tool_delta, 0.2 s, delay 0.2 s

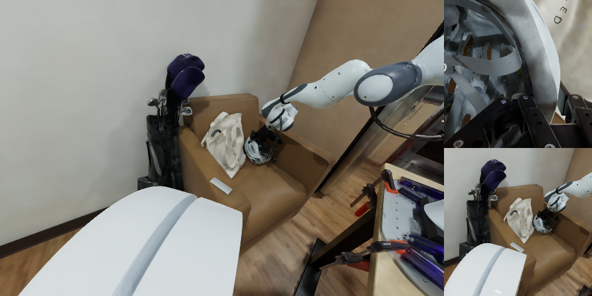R 261 547 847, -47 86 17, -88 -44 -19, 30. Camera 472, 6 59 81, 100 -10 0

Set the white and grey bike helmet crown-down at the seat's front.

R501501496500500500471
